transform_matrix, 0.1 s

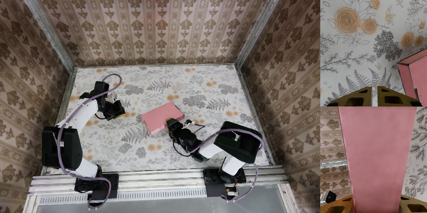R 265 -48 88, 84 46 -28, -24 -14 -96, 29. L 312 191 115, 20 -44 -87, 24 -84 48, 0. Camera -146 25 935, 52 -3 -86, -5 -100 1
right matrix: 0.482 -0.244 0.841 0.265 -0.876 -0.135 0.463 -0.048 0.001 -0.960 -0.279 0.088; gripper: 0.029
left matrix: 0.952 0.236 0.196 0.312 0.300 -0.844 -0.445 0.191 0.060 0.482 -0.874 0.115; gripper: 0.000

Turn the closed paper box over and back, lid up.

right matrix: 0.467 -0.281 0.838 0.260 -0.884 -0.152 0.442 -0.049 0.003 -0.948 -0.319 0.067; gripper: 0.024
